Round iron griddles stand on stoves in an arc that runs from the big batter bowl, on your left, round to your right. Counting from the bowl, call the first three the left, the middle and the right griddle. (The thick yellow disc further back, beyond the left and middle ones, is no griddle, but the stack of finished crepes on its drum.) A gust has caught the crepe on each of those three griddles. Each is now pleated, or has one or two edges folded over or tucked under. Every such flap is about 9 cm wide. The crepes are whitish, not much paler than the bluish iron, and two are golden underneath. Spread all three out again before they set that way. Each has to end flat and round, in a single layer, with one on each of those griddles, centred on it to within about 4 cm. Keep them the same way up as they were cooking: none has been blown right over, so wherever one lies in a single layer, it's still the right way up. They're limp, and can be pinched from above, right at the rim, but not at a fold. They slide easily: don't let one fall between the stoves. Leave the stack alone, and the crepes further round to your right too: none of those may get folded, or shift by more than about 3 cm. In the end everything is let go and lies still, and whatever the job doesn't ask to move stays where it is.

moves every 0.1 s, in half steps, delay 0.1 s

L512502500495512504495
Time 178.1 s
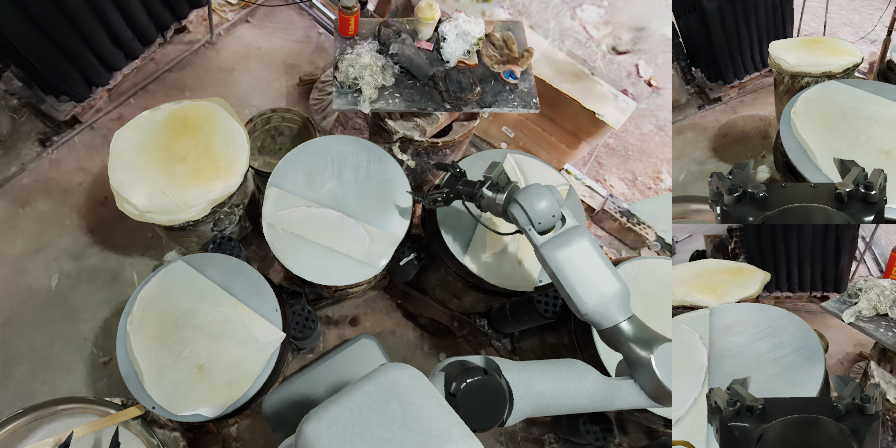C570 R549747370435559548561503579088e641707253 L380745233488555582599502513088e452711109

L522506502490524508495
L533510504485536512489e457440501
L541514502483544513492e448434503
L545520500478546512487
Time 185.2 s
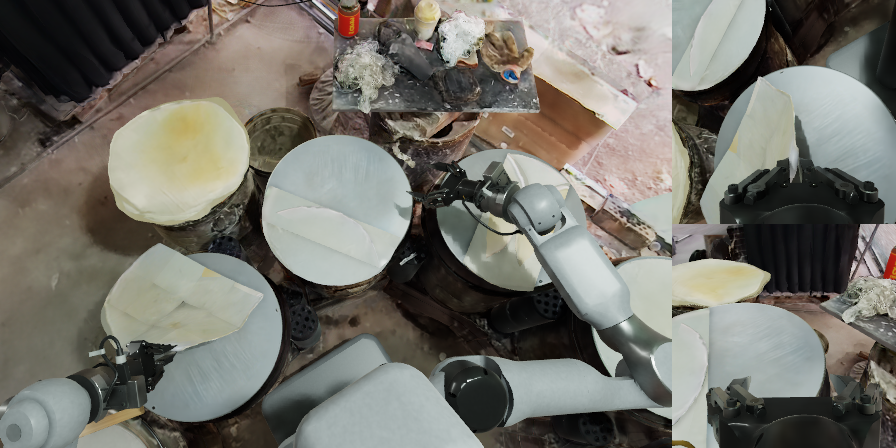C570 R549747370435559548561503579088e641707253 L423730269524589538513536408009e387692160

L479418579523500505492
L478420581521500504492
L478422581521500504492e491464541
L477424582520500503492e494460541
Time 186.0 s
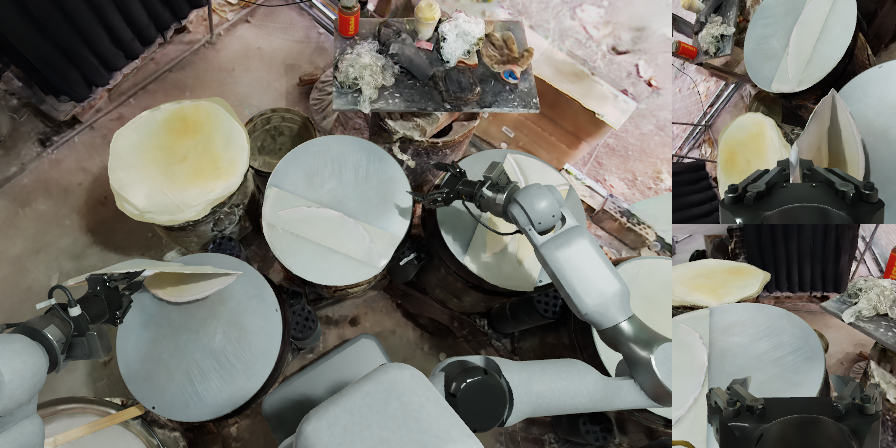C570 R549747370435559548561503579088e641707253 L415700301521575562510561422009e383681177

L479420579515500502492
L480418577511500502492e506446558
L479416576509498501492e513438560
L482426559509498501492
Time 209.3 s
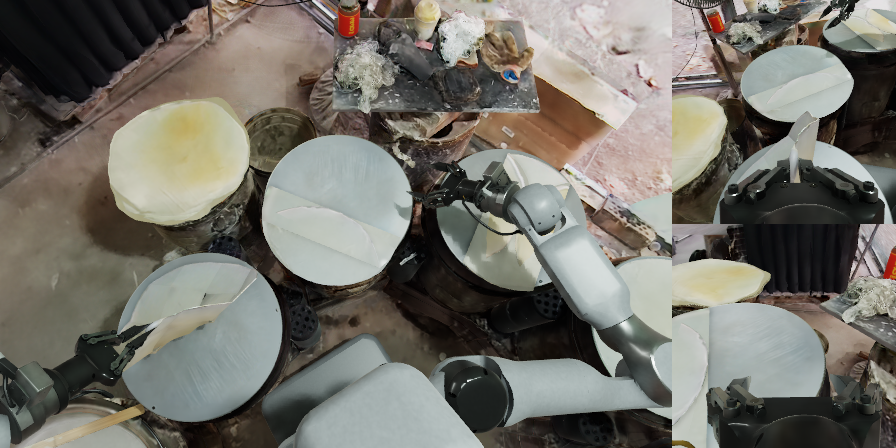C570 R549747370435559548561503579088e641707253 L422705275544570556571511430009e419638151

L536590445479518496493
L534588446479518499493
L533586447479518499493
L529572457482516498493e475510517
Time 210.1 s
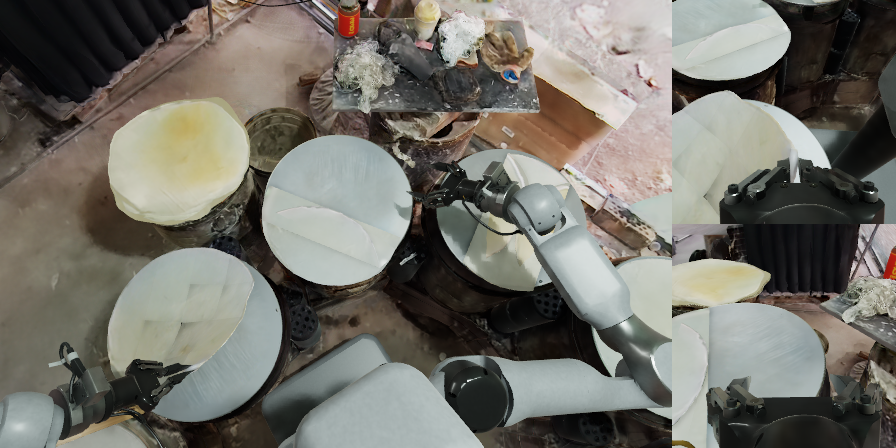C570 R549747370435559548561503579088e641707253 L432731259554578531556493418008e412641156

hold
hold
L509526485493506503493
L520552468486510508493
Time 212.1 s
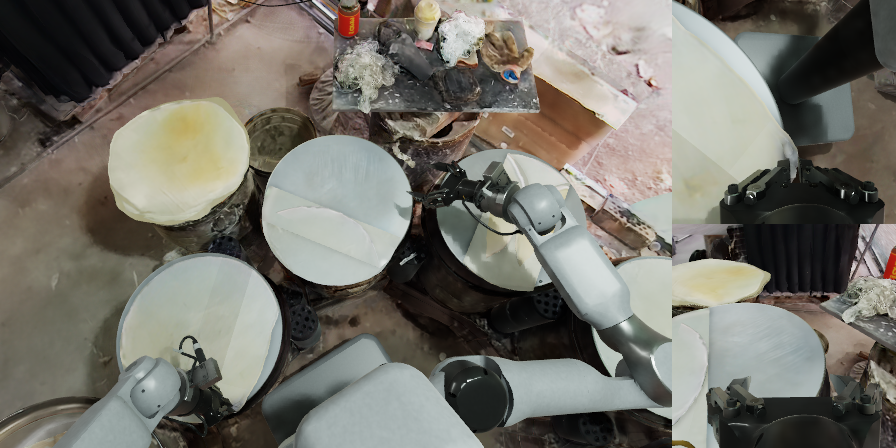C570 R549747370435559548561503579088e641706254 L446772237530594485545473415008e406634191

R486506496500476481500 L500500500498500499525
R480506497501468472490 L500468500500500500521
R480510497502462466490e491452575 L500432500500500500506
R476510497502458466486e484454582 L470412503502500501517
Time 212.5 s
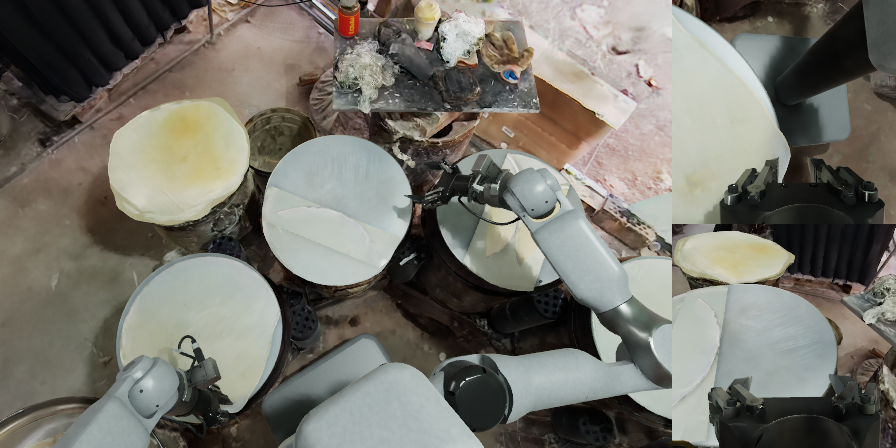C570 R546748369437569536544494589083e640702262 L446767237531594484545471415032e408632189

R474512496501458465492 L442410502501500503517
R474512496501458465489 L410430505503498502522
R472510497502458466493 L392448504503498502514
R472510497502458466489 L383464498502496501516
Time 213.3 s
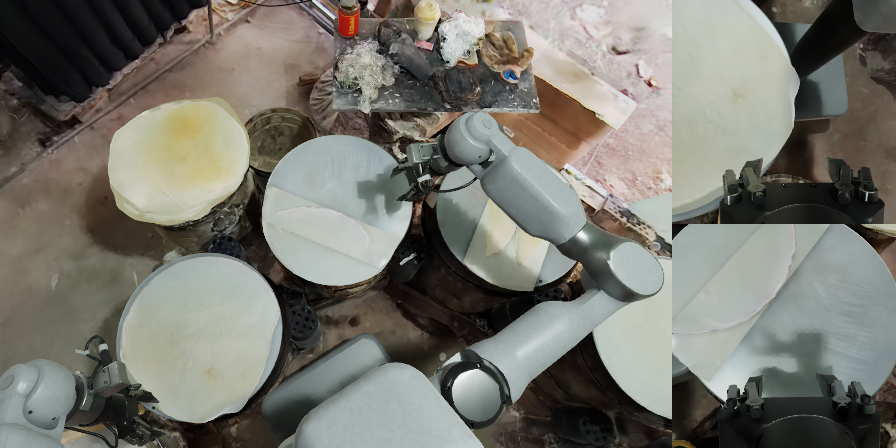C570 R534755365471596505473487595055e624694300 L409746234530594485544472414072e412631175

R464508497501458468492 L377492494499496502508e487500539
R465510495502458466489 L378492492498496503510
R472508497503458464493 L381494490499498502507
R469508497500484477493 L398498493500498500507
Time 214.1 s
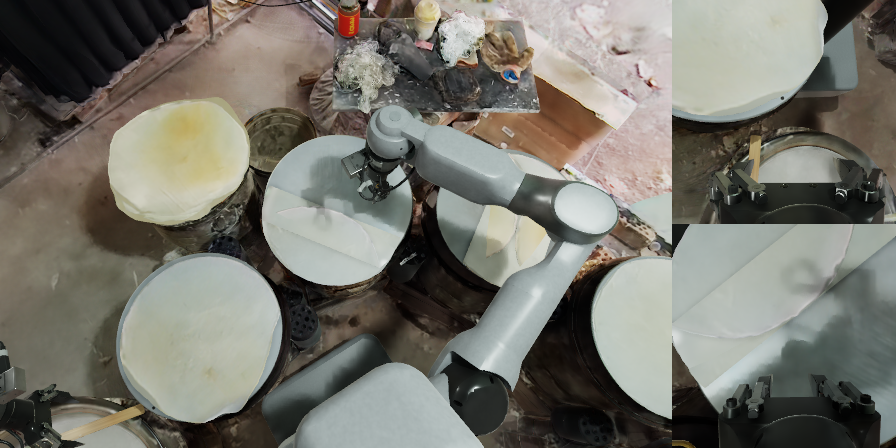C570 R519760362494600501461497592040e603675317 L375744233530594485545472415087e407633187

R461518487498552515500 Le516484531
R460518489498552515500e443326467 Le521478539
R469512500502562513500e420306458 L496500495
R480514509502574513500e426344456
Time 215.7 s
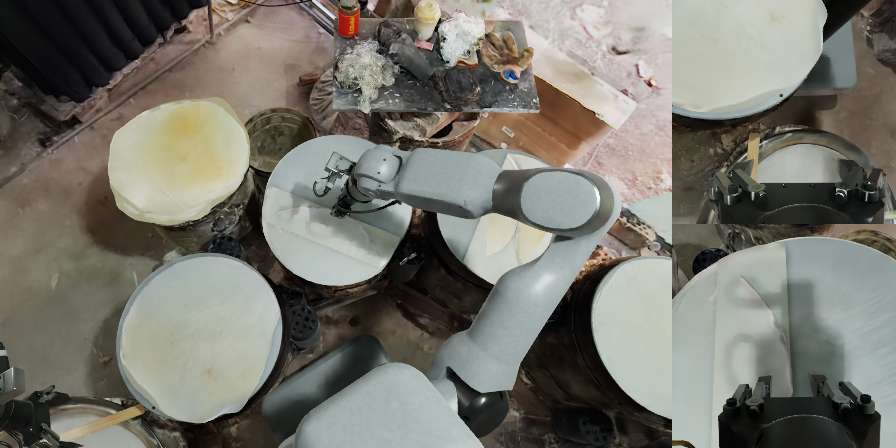C570 R499767358474596511542501591040e586644310 L375744232530594485545472415087e413628198

hold
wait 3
R502504501
R503510502
R503516502e467476496
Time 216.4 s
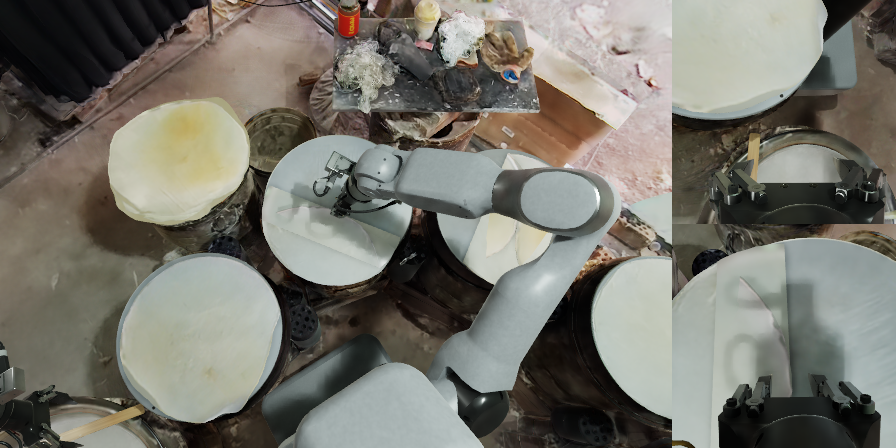C570 R499767359473596511542501591040e585644310 L375744232530594485545472415087e413628198

R504518500e457468494
R508514503
R505514503
R502516501e463480496
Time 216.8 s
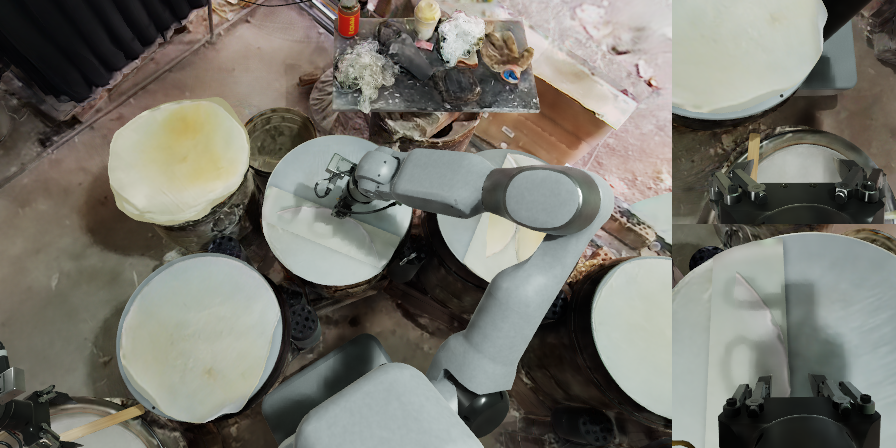C570 R500770359473596511542501591040e580640310 L375744232530594485545472415087e413628198

R503518499e454474495
R507514500
R506516499
R501518498e474492500
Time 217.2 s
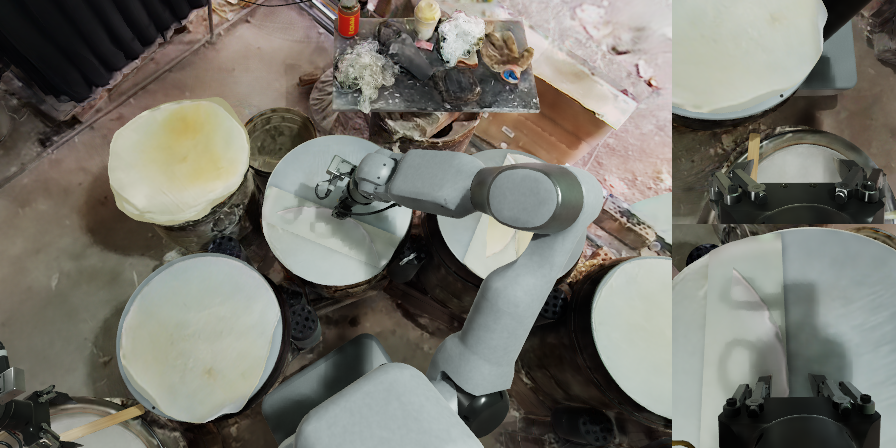C570 R500772359473596511542501591040e574637309 L375744232530594485545472415087e413628198

R500500500
R500500500500500500500
hold
hold
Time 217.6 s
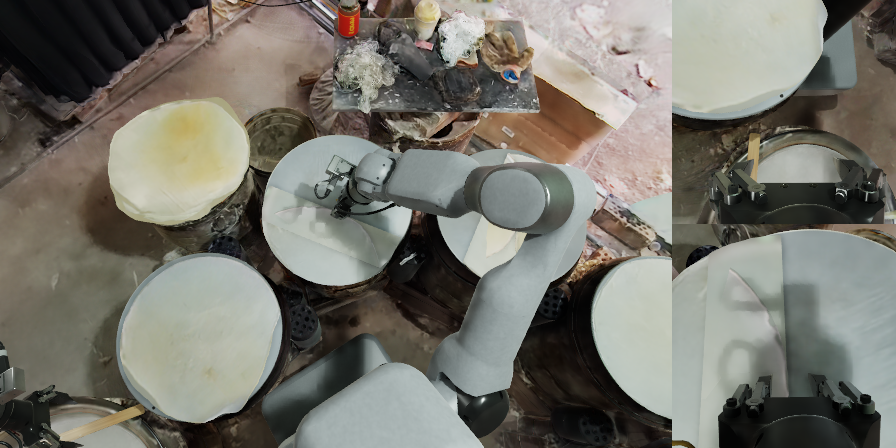C570 R499772360473595512542501591040e571636309 L375744232530594485545472415087e413628198

R501504498500500500460
R501504498500500500460e510508504
R500502496500500500471e510506504
R499502497498500499491
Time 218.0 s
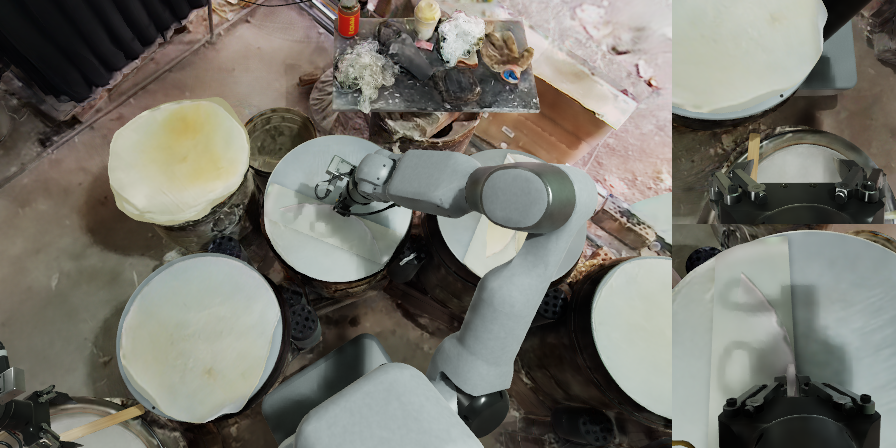C570 R499773360472595512542501591010e572637309 L375744232530594485545472415087e413628198

R499500497498500499491
R501500498500500500491
hold
hold
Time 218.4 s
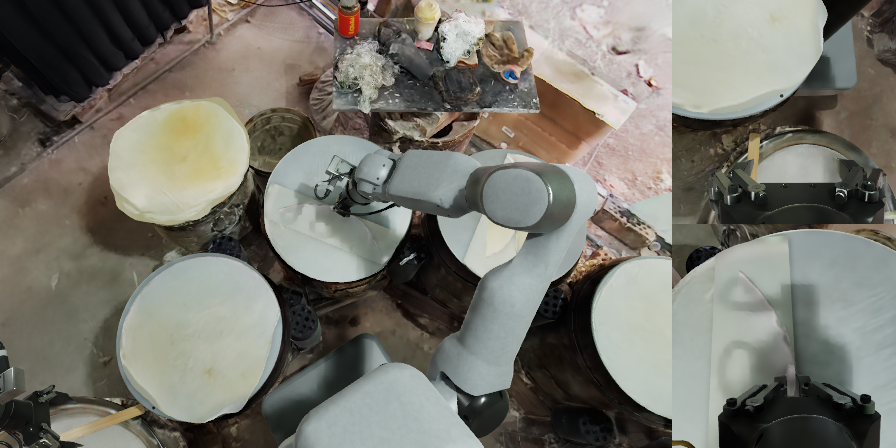C570 R499773360472595512543501591010e572637309 L375744232530594485545472415087e413628198

hold
hold
R498466496
R497434493
R493404500
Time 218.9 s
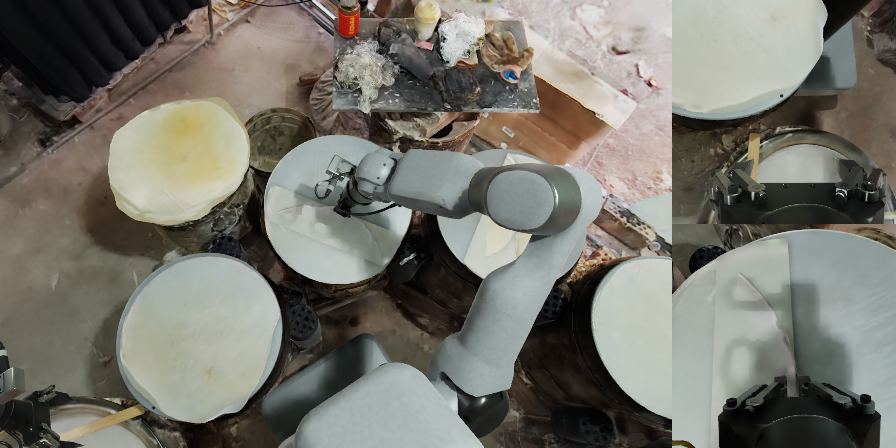C570 R499769359473596511543502591010e573635307 L375744232530594485545472415087e413628198

R496398502e484438431
R499392509e474436428
R505392519
R508394529
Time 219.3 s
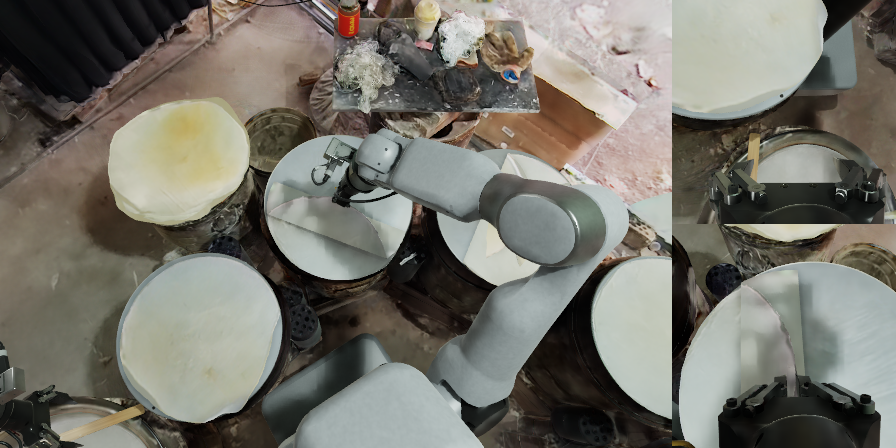C570 R499747358473596510542502591010e571624294 L375744232530594485545472415087e413628198

R508394536e482466449
R517406555e467472463
R526416575
R536446593
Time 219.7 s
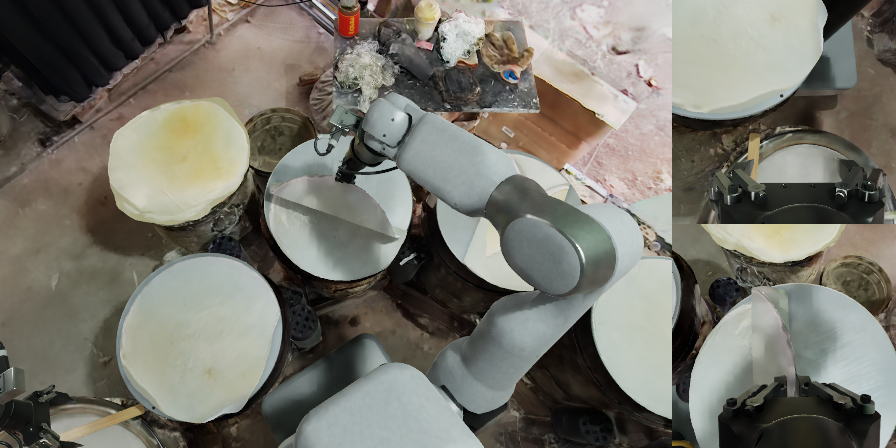C570 R501731364472596510542502591010e569620288 L375744232530594485545472415087e413628198

R538466601e463512533
R542492604e451518545
R542502606
R539530597
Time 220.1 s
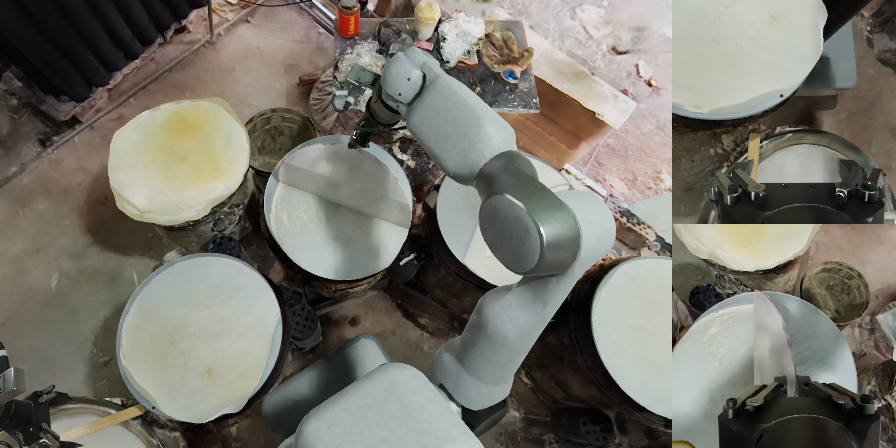C570 R510726384472596511542502591010e563624296 L375744232530594485545472415087e413628198

R534548589
R531564578e473550563
R530570573e472554560
R528578565
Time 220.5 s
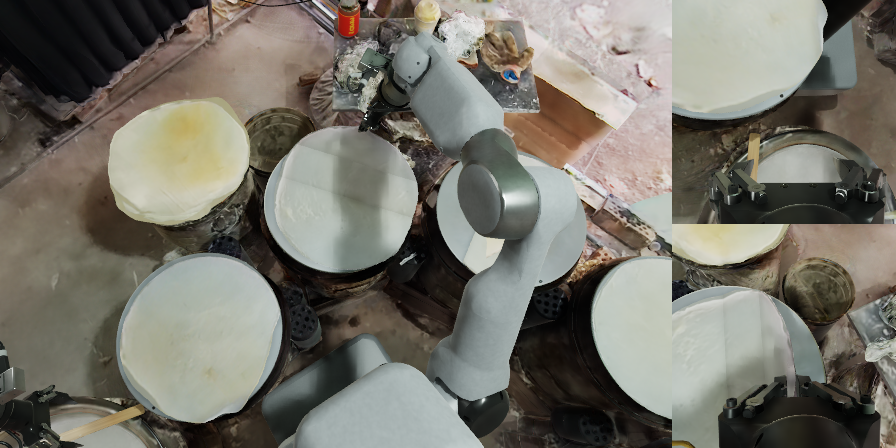C570 R516739400472595511542501591010e560634308 L375744232530594485545472415087e413628198

R522582559
R516588550
R513590543
R506588528
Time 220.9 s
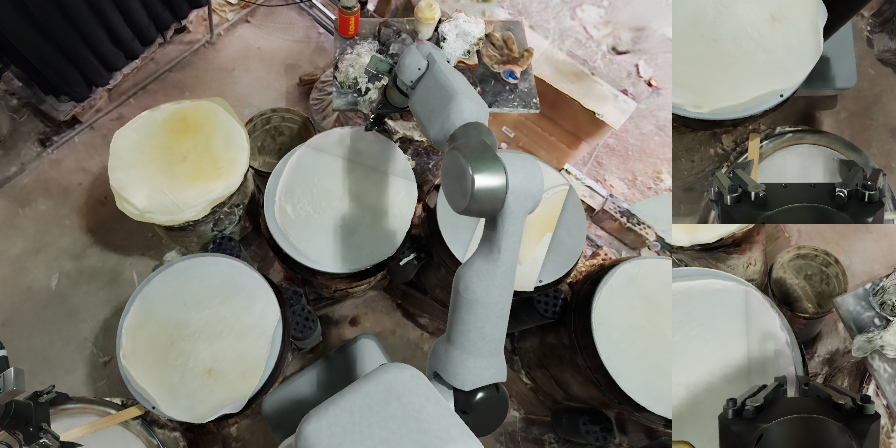C570 R520756409473596512542501591010e558645318 L375744232530594485545472415087e413628198

R502586515
R499568506
R501552503e513532517
R498524503e514516508
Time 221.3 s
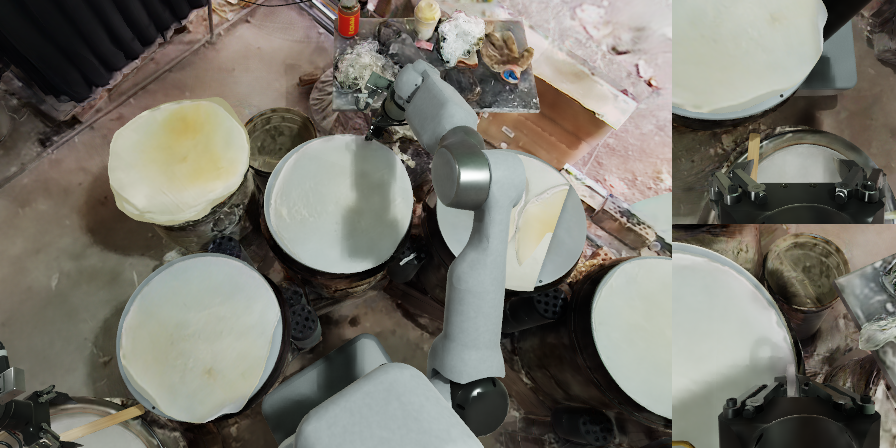C570 R521770411473596512542501591010e557653323 L375744232530594485545472415087e413628198

R496506502
R498496503
R498498503
R498498503
R498498503
R498498503
hold
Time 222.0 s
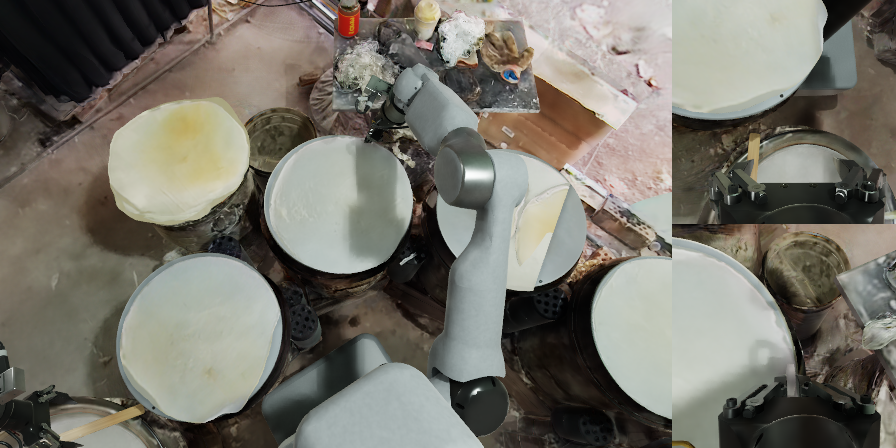C570 R521772411472595512543501590010e559655324 L375744232530594485545472415087e413628198

hold
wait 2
R500500500500500500523
R500500500500500500523
R500500500500500500519
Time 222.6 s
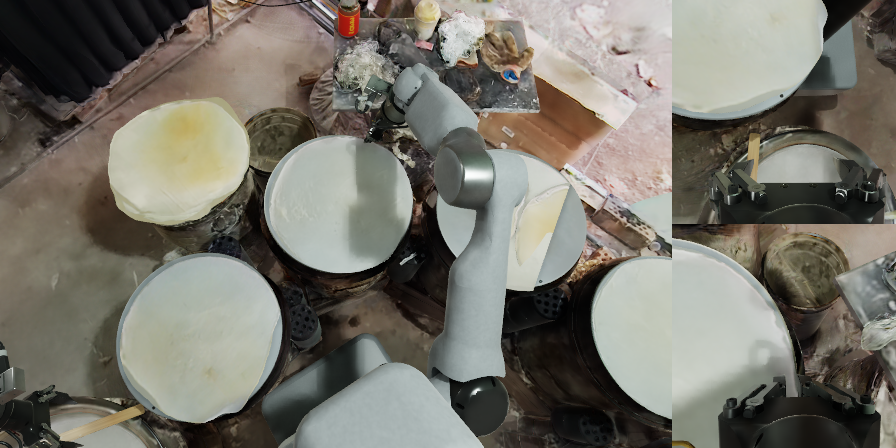C570 R521772411472595512543501590026e559655324 L375744232530594485545472415087e413628198

R500500500500500500505
hold
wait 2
R533490488501486494500
R566480477504474486500
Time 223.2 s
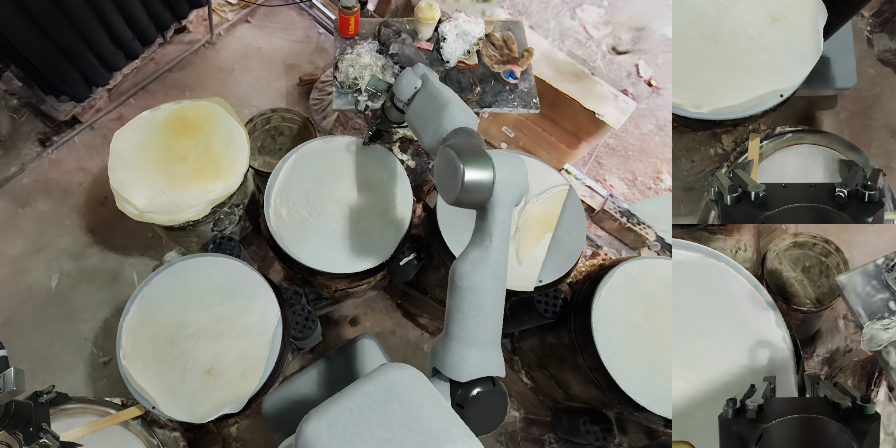C570 R521772411473596512540500591031e559654324 L375744232530594485545472415087e413628198

R600474468507464481500
R618474458506458478500
R629480451506456475500
R627482451508454476500e550458461
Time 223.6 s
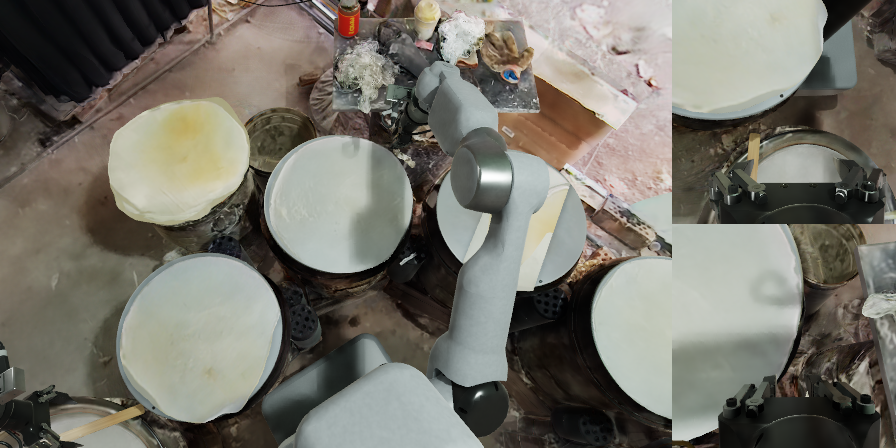C570 R545766403486598511508490599031e565645318 L375744232530594485545472415088e413628198

R627488451508454476505e553462460
R625492450506454478505
R623494449506452475506
R628498450506454475500
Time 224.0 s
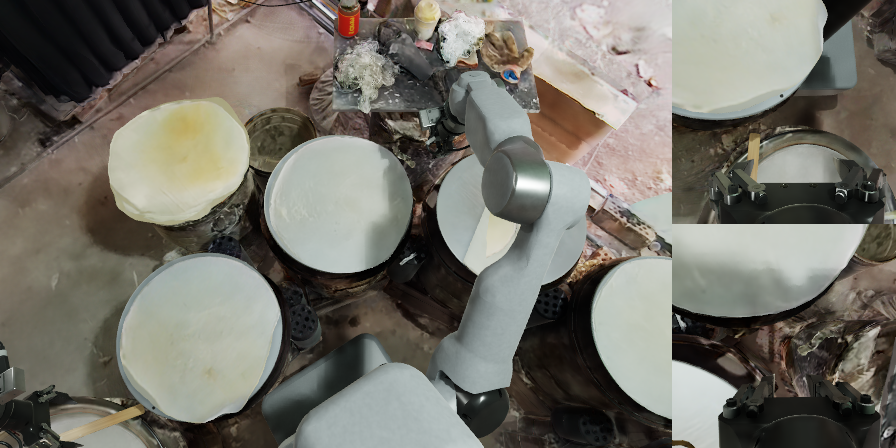C570 R571764395499599515470485594036e572638310 L375744232530594485545472415088e413628198

R626500449508454476500
R624500448508454476500e541474457
R623504447505456477500e551480456
R620508450505458480500
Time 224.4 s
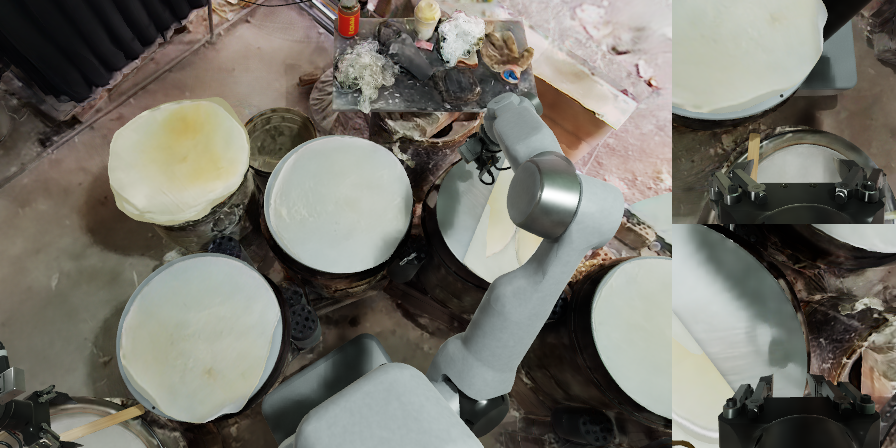C570 R594763387510597522441488580037e577633303 L375744232530594485545472415088e413628198

R621518448504462482500
R619526449505466484500
R607532453504470486500
R595532457504474486500
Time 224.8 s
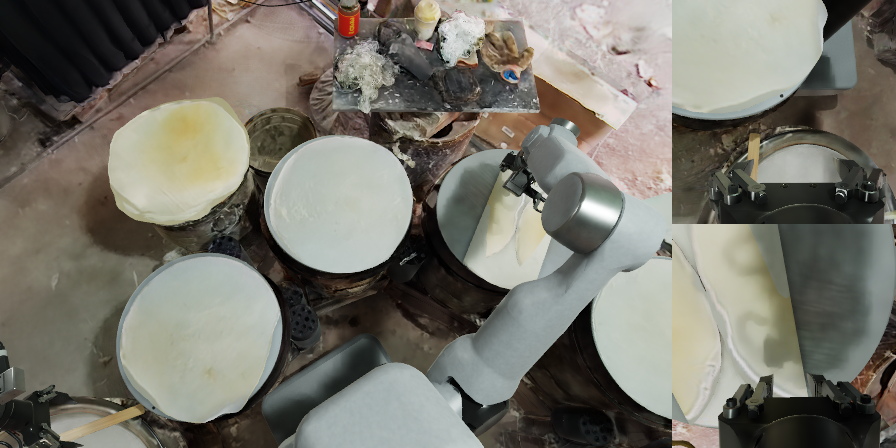C570 R619767379516594530419495559037e587632297 L375744232530594485545472415088e413628198

R571526469504480490500
R556524474503486492500
R530514486500492496500
R508508491e513504494
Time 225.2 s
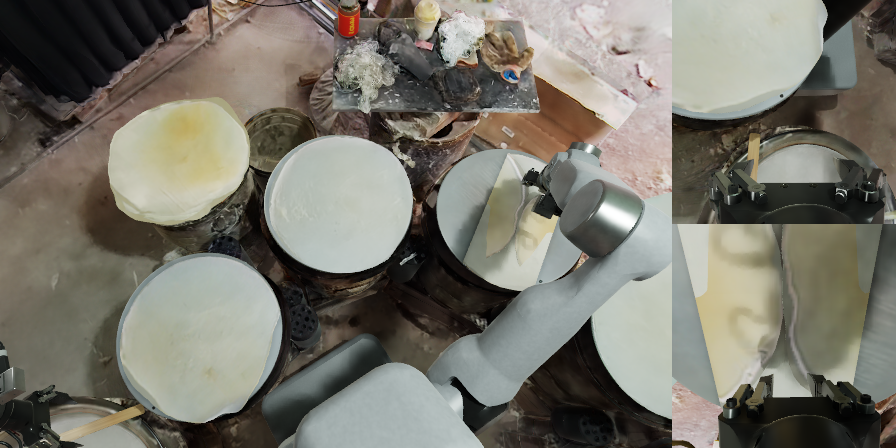C570 R633771373519592535412500547037e592633295 L375744232530594485545472415088e413628198

Re510502495
hold
hold
hold
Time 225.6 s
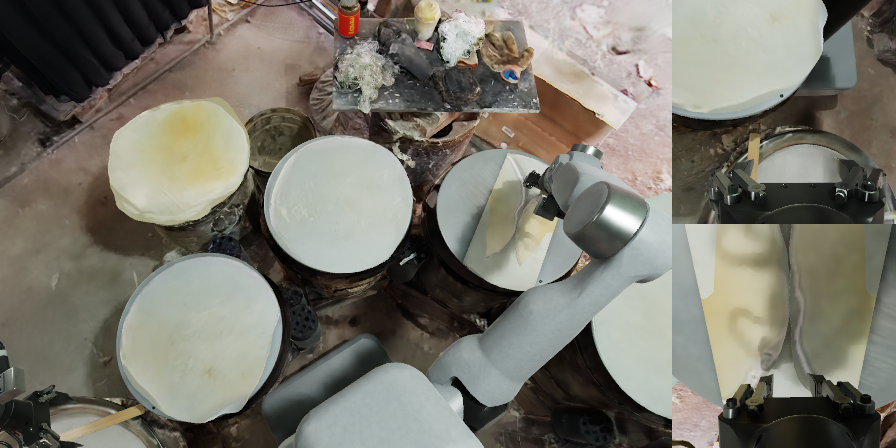C570 R633772373518592535412500547037e593634295 L375744232530594485545472415088e413628198

R498506499502500501491
R497512498502500501491
R496512495500500500493
R496514495
R495514497
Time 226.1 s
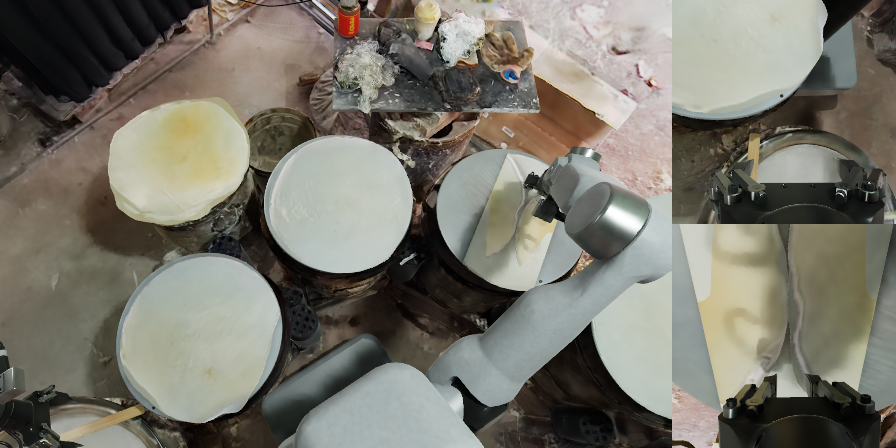C570 R633773373518592536412499547029e594634295 L375744232530594485545472415088e413628198

R493514496
R493514496
R493514496
R494514494
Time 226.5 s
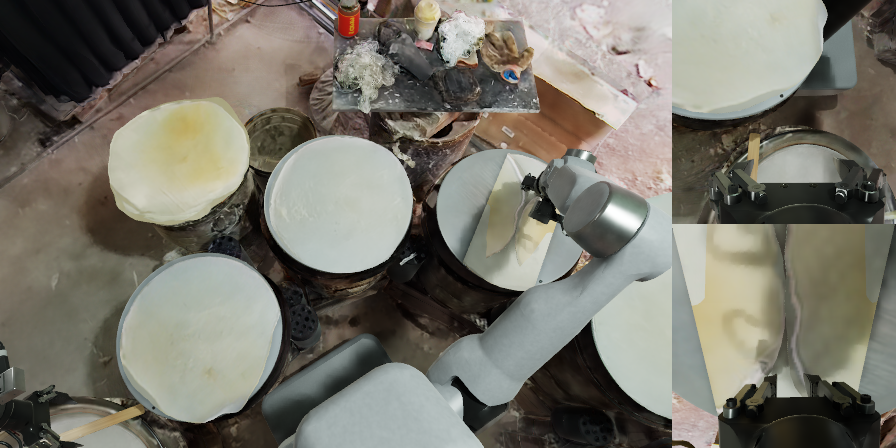C570 R631775372518592536411500547029e595635296 L375744232530594485545472415088e413628198

R498514496
R498518496
R500500500
R500500500
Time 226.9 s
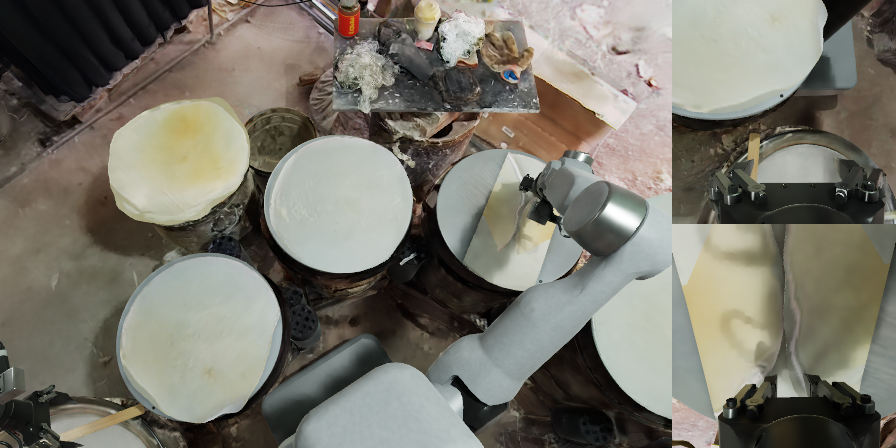C570 R631776373518592536411500547029e595636296 L375744232530594485545472415088e413628198

hold
hold
R499504497500500500471
R499504497500500500471
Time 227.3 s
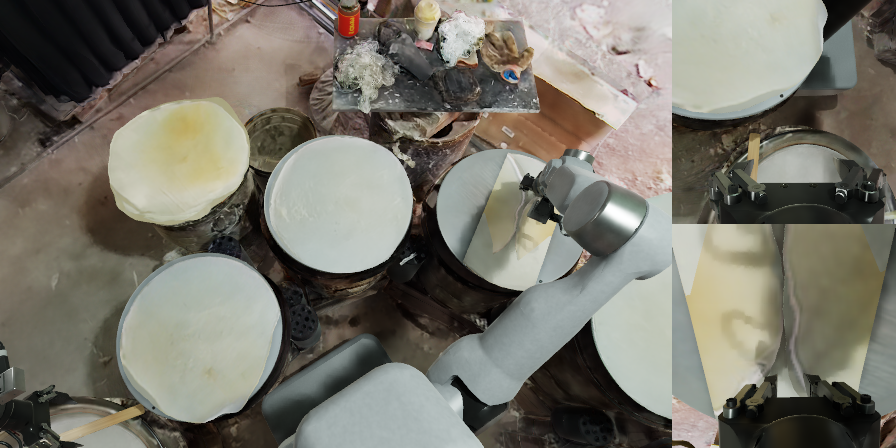C570 R631776373518592536411499546024e595636296 L375744232530594485545472415088e413628198

R500504496500500500481
R500504496500500500491
R500504496500500500491
R500502496500500500491
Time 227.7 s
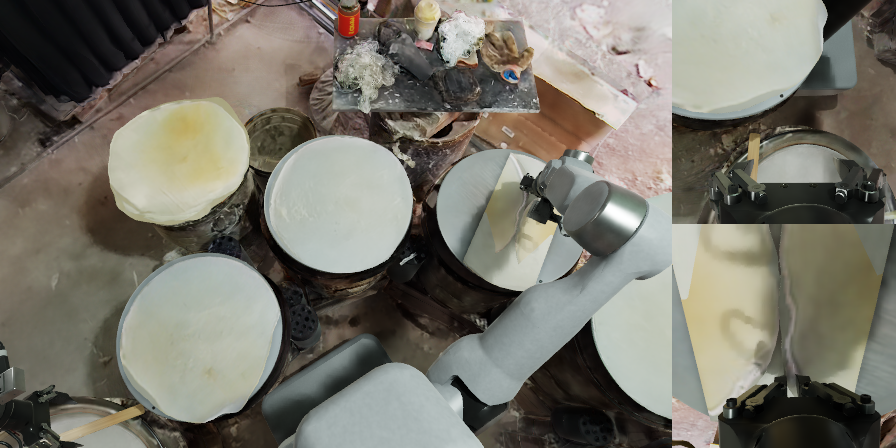C570 R631776373518591536411499546010e595636296 L375744232530594485545472415088e413628198

R500502496
R500502496
R500502496
R500502496
R500502496
R500502496
R500502496
R500502496
R497472498501500510491
R493440500505502519491
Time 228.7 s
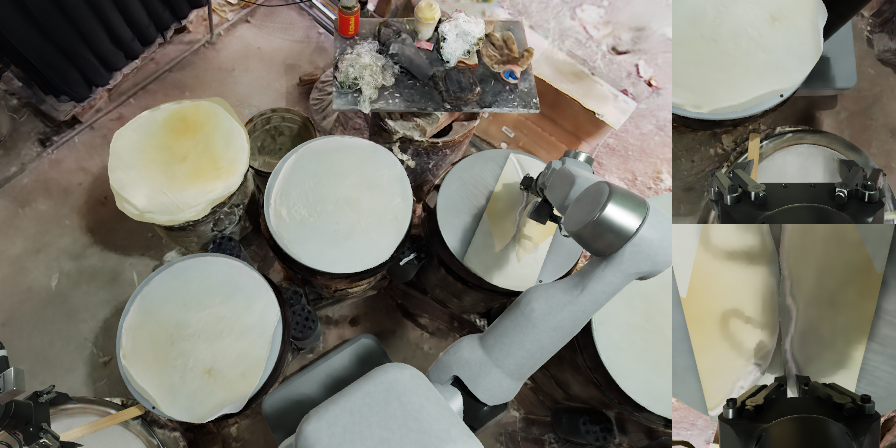C570 R631776373517592536411498546010e595635295 L375744232530594485545472415088e413628198

R491410518510504522491
R485402528513504525491
R473408533513504525491
R463414536511506523491
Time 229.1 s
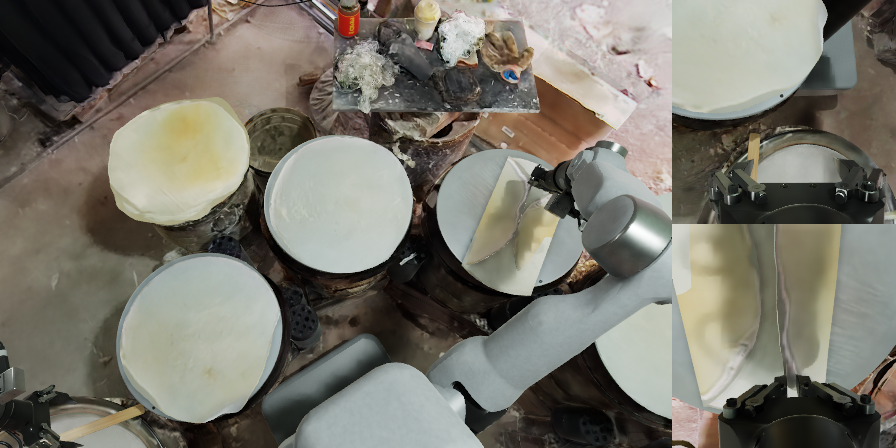C570 R626760374499592540415478548010e596630287 L375744232530594485545472415088e413628198

R448430543509506515491
R437442548508506510491
R423462549505504508491
R422478546504504505491
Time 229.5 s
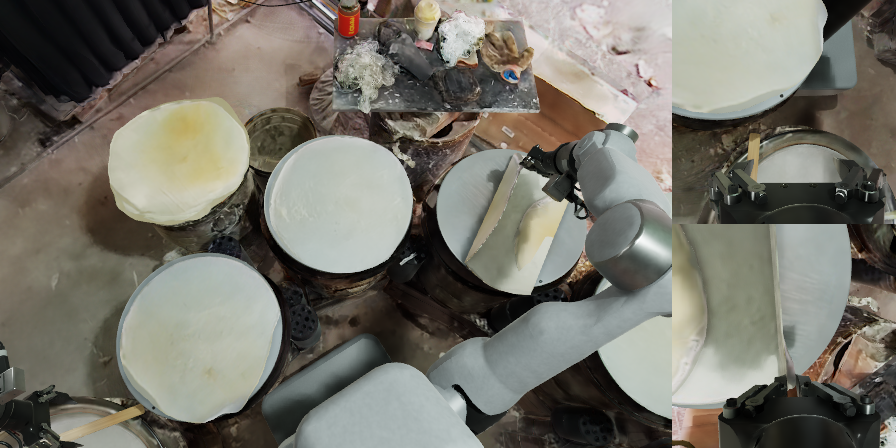C570 R614749382493589544421468551009e593627285 L375744232530594485545472415088e413628198

R422498546501504498491
R422514546498504492491
R426532544497502486491
R431542539496502483491
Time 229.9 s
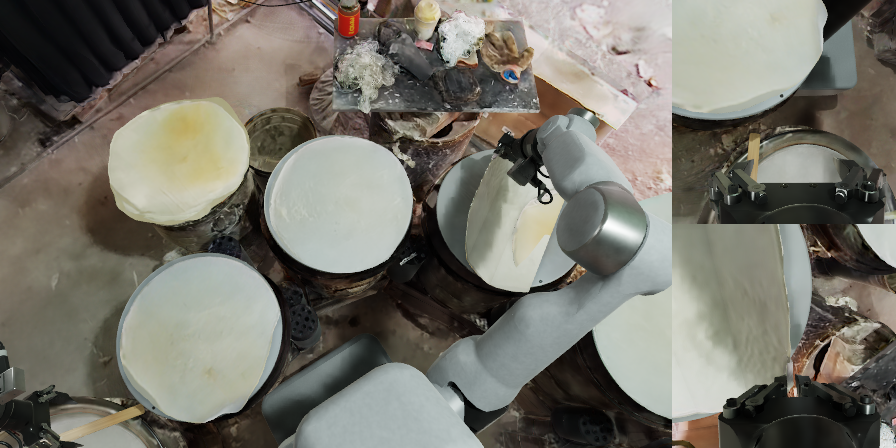C570 R601751389497590544422471555009e585627291 L375744232530594485545472415088e413628198

R439556533493502481491
R446564530492500479491
R457566528493500477491
R466566524491500476491e446542561
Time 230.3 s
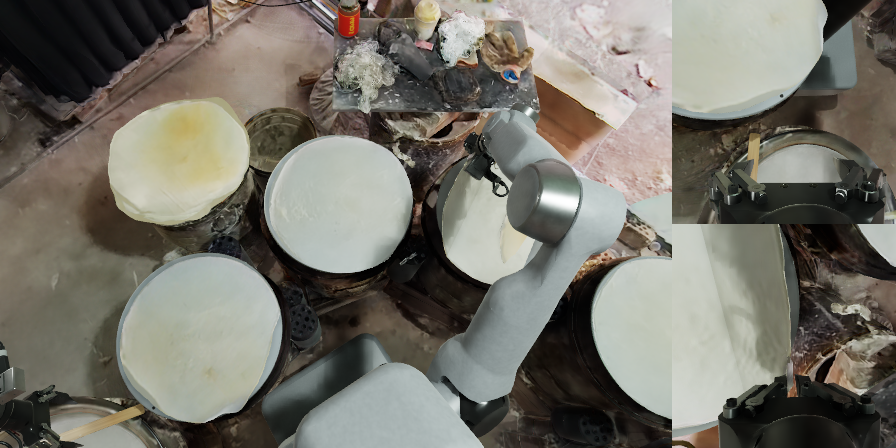C570 R590764394510592538420485558009e573631303 L375744232530594485545472415088e413628198

R476552520492500479491e455538550
R482536517494498482491
R489514514499498490491
R492500514
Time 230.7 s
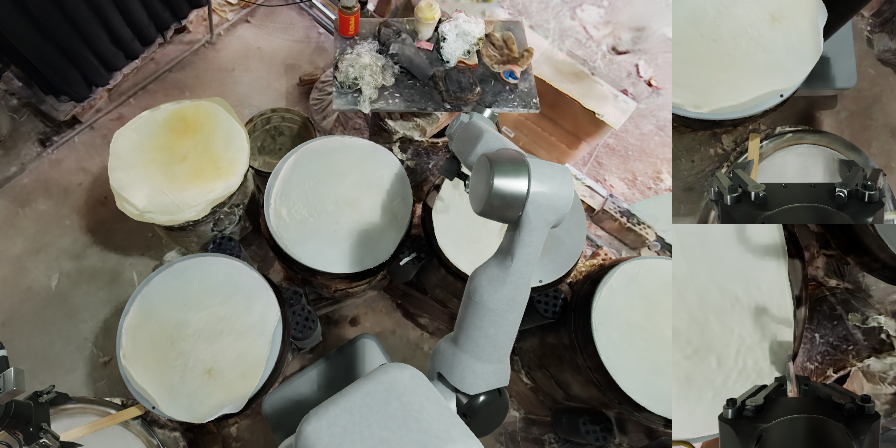C570 R586775396523592533419499558009e565638312 L375744232530594485545472415088e413628198

R495492511
R496492510
R495494508
R495494508
R495494508
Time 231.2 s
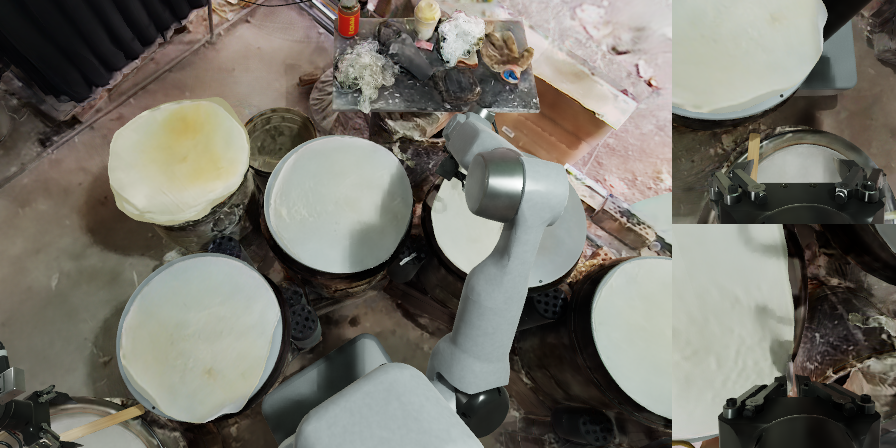C570 R586775397523591533418500558009e564638312 L375744232530594485545472415088e413628198

R497496505
hold
hold
hold
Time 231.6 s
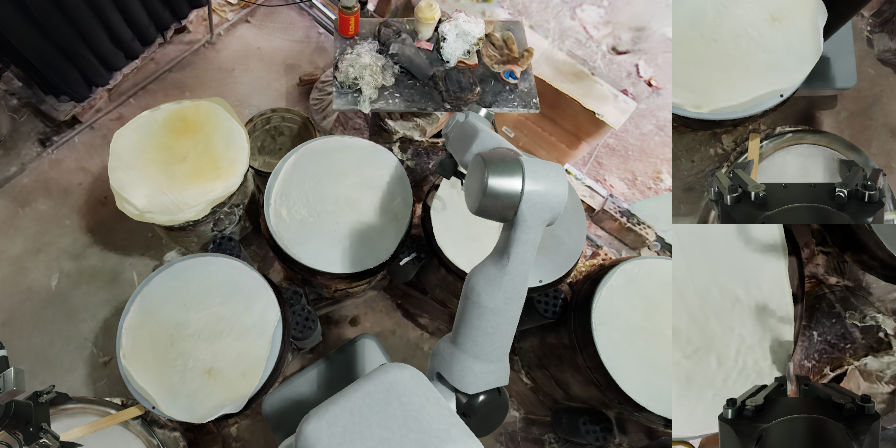C570 R586774397523591534418500558009e564638312 L375744232530594485545472415088e413628198

R500500500500500500523
R500500500500500500523
R500500500500500500519
R500500500500500500505
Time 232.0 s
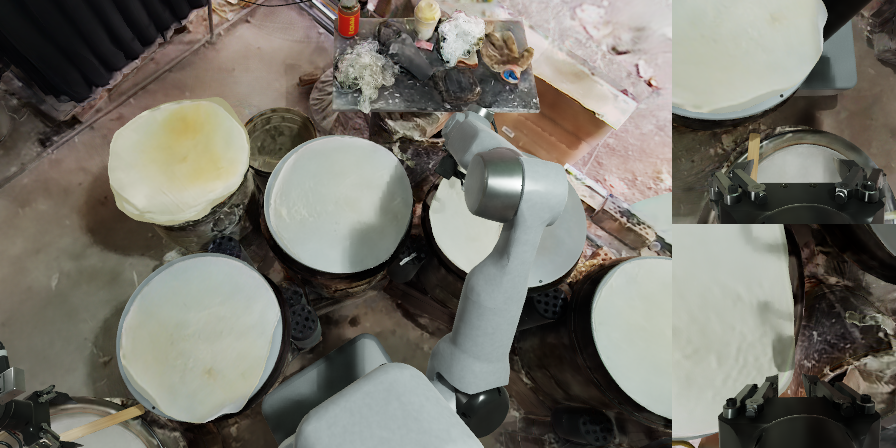C570 R586774397523591534418499558031e564638312 L375744232530594485545472415088e413628198

hold
hold
hold
R519480477497498501500
